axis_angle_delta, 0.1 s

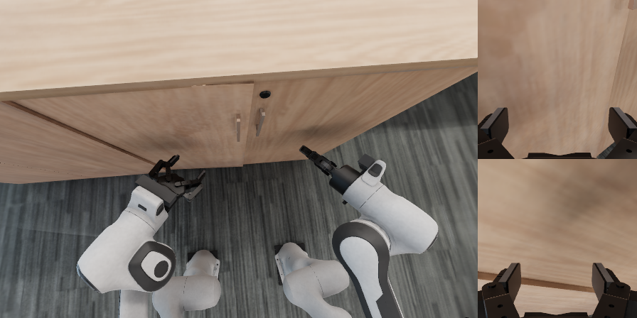R 464 -202 587, 73 50 -46, -11 -58 -81, 61. L 450 168 598, 73 -47 -50, -57 -82 -6, 85. Camera 338 31 1148, 21 -2 -98, -7 -100 1

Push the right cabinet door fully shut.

right position: -0.9 0.7 1.0; rotation: 0.77 0.05 0.63 0.7; gripper: 8.5
left position: 0.1 0.0 0.1; rotation: -0.03 0.24 -0.97 0.1; gripper: 8.5
